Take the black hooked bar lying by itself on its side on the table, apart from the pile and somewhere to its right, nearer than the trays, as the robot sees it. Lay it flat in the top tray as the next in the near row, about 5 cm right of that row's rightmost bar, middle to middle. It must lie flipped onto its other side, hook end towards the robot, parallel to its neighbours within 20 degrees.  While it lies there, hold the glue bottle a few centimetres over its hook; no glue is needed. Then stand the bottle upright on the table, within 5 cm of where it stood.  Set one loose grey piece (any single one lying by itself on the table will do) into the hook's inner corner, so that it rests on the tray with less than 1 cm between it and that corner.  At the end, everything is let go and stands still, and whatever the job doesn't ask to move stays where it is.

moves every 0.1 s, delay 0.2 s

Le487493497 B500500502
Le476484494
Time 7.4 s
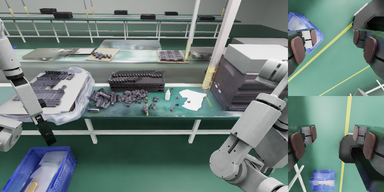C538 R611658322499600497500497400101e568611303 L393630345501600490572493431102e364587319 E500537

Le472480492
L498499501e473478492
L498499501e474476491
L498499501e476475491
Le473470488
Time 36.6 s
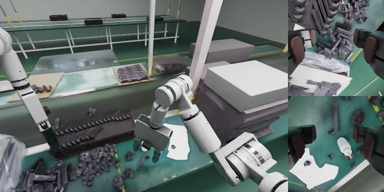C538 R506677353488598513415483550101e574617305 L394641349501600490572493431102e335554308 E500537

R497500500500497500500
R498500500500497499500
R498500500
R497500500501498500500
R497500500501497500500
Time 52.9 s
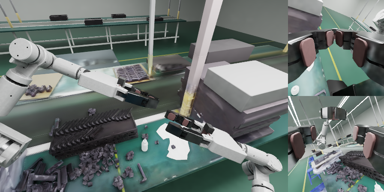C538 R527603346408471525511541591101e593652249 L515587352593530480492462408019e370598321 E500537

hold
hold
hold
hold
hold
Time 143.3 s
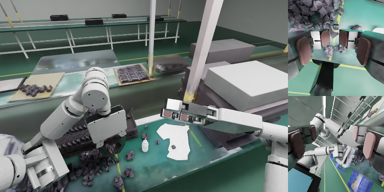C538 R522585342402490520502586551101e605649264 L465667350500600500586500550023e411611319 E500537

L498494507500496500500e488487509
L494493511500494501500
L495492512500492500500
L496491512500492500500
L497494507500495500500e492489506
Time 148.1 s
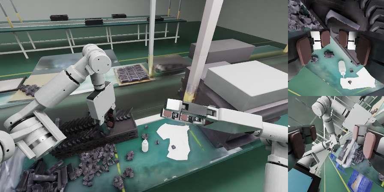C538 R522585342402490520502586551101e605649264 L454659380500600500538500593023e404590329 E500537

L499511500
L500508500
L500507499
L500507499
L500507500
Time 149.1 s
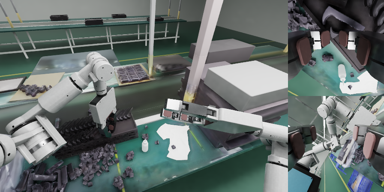C538 R522585342402490520502586551101e605649264 L454667380499600499536501593023e404593328 E500537

L500499500500500500505
hold
L506500498
L511500496
L508500497e500498501
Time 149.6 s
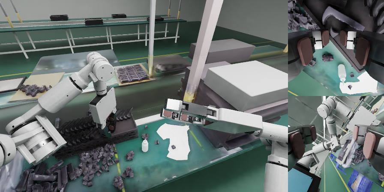C538 R522585342402490520502586551101e605649264 L454667380499600499536501593037e404593328 E500537

L509499497e500497501
L511499495
L508499497500500500506
L503500499500500500478
L500500500500500500475
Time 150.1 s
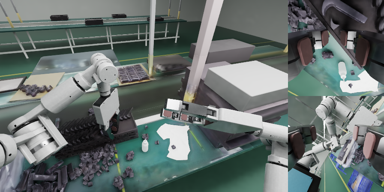C538 R522585342402490520502586551101e605649264 L459667378499600499536501593041e406593328 E500537

hold
hold
L497500501
L494500502
L492500503e490498501
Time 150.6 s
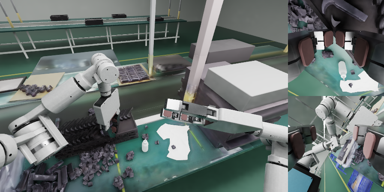C538 R522585342402490520502586551101e605649264 L459667378499600499536501593016e406593328 E500537

L492500503e490498501
L492499503
L494499503
L493500503
L493500502
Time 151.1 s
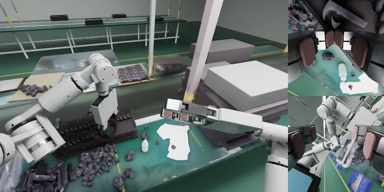C538 R522585342402490520502586551101e605649264 L456668379499600499536502593015e403592328 E500537

L496499501
hold
L503498499
L505496498
L504491499
L502487500
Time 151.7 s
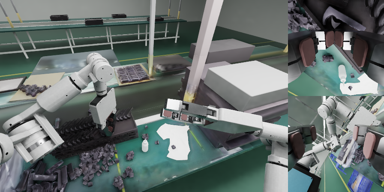C538 R522585342402490520502586551101e605649264 L454668380499600499536501593015e402592329 E500537

L502485500
L501488500
L501489500501500499540
L500488500501500500540
L500487501500500500540
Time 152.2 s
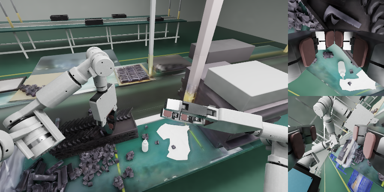C538 R522585342402490520502586551101e605649264 L455662379499600499536501593029e403588330 E500537

L500487501500500500540
L500488500500500500529
L500488500500500500511
L500492501
L500497501
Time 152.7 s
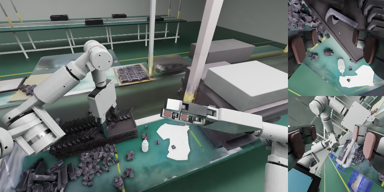C538 R522585342402490520502586551101e605649264 L455655379500600500536500593099e404585330 E500537

hold
hold
hold
hold
hold
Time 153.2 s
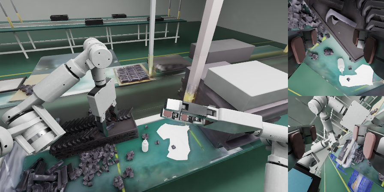C538 R522585342402490520502586551101e605649264 L455654380500600500536500593100e404584331 E500537

hold
hold
hold
hold
hold
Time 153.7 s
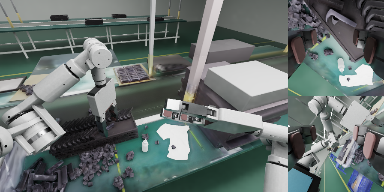C538 R522585342402490520502586551101e605649264 L455654380500600500536500593100e404584331 E500537

hold
hold
hold
hold
hold
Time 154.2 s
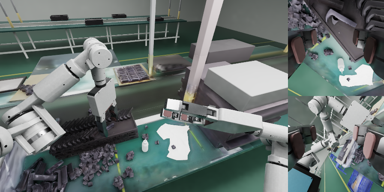C538 R522585342402490520502586551101e605649264 L455654380500600500536500593100e404584331 E500537

done
